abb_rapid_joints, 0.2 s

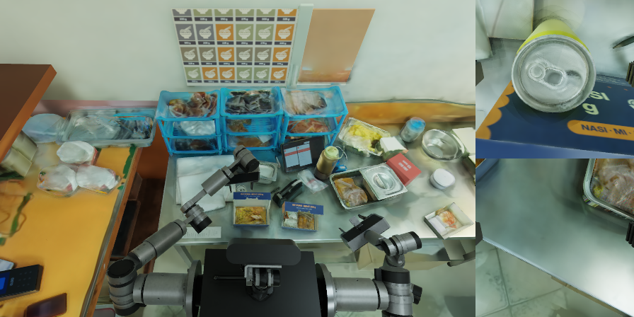R joints 115 -59 -72 -141 44 131 -19, 310 -406 170, 56 -1 -83, 48 -81 33, 92. L joints -145 -119 131 -51 -21 107 -61, 481 58 134, 0 -2 -100, 16 -99 2, 92. Camera -116 42 1284, 56 3 -83, 3 -100 -1
T_ROB_R: MoveAbsJ [114.5,-59.0,-71.9,-140.6,44.2,130.8,-18.6], vmax, fine, tool0;
T_ROB_R: g_MoveTo 92.0;
T_ROB_L: MoveAbsJ [-145.2,-118.6,130.8,-50.6,-20.9,106.7,-61.4], vmax, fine, tool0;
T_ROB_L: g_MoveTo 92.0;

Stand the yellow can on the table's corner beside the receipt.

T_ROB_R: MoveAbsJ [115.6,-59.2,-72.4,-140.4,44.1,131.5,-18.4], vmax, fine, tool0;
T_ROB_L: MoveAbsJ [-145.5,-118.2,132.2,-49.3,-22.2,105.7,-61.5], vmax, fine, tool0;
